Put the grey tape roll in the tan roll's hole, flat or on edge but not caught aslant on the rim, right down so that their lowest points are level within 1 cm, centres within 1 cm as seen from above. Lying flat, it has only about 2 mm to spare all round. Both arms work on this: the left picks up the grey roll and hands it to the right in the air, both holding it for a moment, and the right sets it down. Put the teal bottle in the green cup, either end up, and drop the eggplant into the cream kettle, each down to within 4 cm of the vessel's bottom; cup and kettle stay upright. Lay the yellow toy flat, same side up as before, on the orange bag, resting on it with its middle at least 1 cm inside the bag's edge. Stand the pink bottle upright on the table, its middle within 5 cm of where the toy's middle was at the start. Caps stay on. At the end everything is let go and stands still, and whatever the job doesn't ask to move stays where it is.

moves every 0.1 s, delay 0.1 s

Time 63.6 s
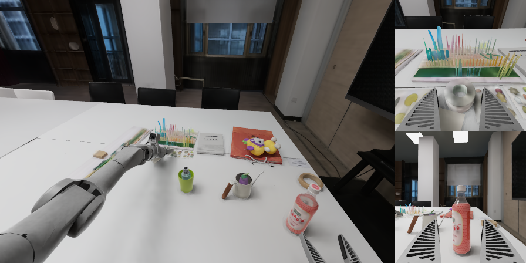C529 R592624314505491600600500495099e602571184 L451649456514555583599500484098e427570307 E500530

L501499504500501500467
L500498502500500500483
L500500500500500500495
L500500500500500500495
L499501500500500500495
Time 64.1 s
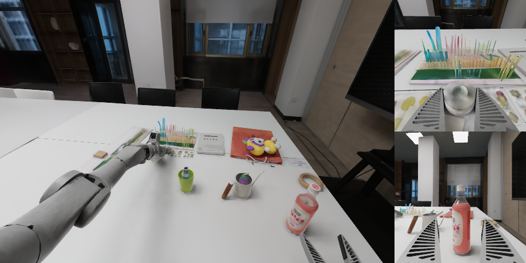C529 R592624314505491600600500495099e602571184 L452649457514555583599500483071e429567309 E500530

L499501499500500500505
hold
hold
L497503499
L498503499
